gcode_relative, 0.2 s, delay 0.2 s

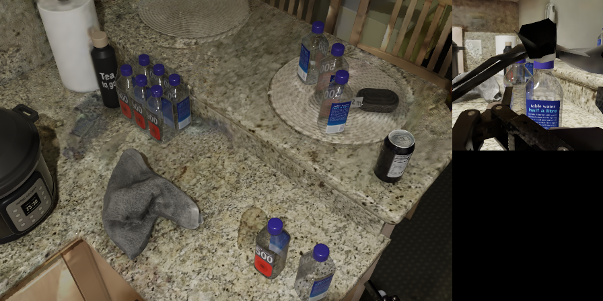R 462 -239 142, 51 84 20, 86 -52 1, 88. Camera 4 -232 985, 59 32 -74, 48 -88 0

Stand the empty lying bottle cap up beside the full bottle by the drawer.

G91 G1 X0.4 Y0.4 Z-0.7
